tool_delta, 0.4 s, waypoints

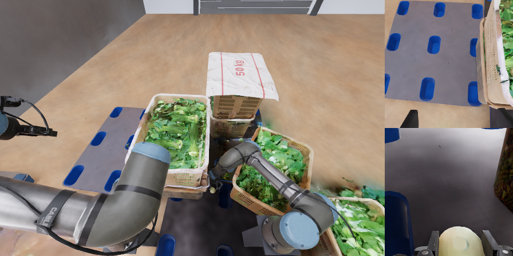R 145 1438 434, -37 54 -75, -90 0 44, 52. L -591 442 351, 0 88 48, 100 2 -3, 88. Camera 1452, -2 77 64, 100 3 0

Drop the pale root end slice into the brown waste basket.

R502500459499503503490 L500500500500500500501
